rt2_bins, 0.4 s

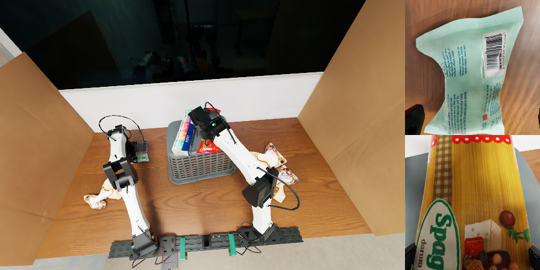R 440 -67 319, 69 -18 -70, -21 -98 5, 73. L 491 410 60, 8 -2 -100, -99 -14 -8, 84. Camera -63 2 894, 63 -3 -77, -9 -100 -3

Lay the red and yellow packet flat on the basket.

0 128 128 117 130 127 128 170 130 128 106 127 128 128 37
